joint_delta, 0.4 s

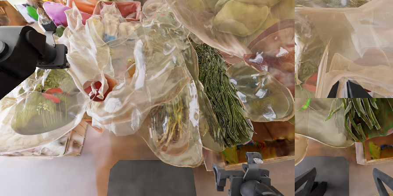R joints 53 8 -6 -129 -11 -1 39, 236 -249 35, 60 0 -80, 0 -100 0, 100. L joints 35 -53 -42 108 56 39 -77, 561 325 178, 41 -1 -91, 0 -100 1, 10. Torso joints 39. Base. Camera 219 26 533, 50 0 -87, 0 -100 0

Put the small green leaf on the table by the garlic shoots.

R500500500500500500500499 L616620410346508343548499
